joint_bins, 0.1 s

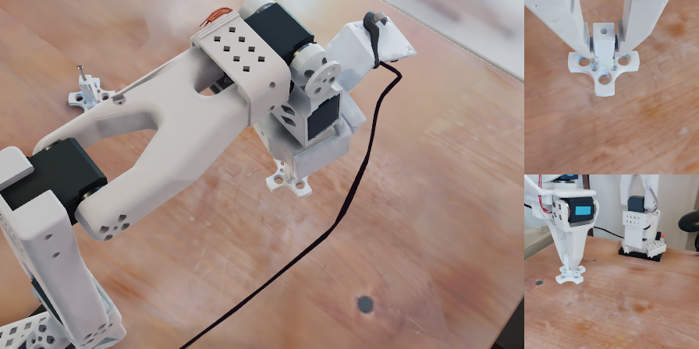R joints 10 5 -4 83 83, 217 -36 85, 9 -2 -100, 36 93 2, 10. Camera 8 -184 553, 35 29 -89, 64 -77 0

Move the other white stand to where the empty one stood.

140 139 122 123 134 0
